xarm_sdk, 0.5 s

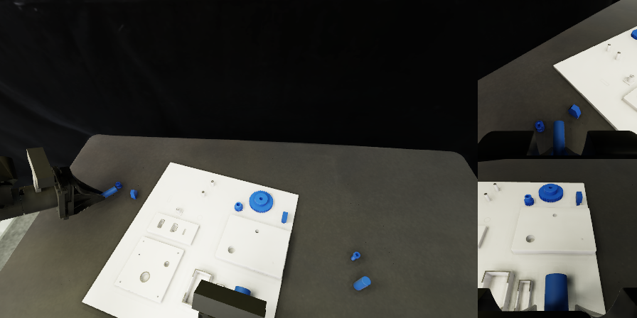R 246 2 46, 77 -15 -62, -19 -98 0, 47. L 466 376 42, 63 -62 -47, -71 -70 -5, 11. Camera 198 -25 569, 62 9 -78, 10 -99 -3
right.set_servo_cartesian([246.4, 1.5, 45.6, -179.7, -51.5, -11.4])
right.set_gripper_position(535)
left.set_servo_cartesian([466.1, 376.4, 42.3, -174.3, -62.0, -50.6])
left.set_gripper_position(132)

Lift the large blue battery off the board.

right.set_servo_cartesian([246.0, 1.9, 27.5, -180.8, -51.7, -10.4])
right.set_gripper_position(526)
left.set_servo_cartesian([459.7, 377.7, 16.5, -179.3, -61.2, -45.6])
left.set_gripper_position(0)
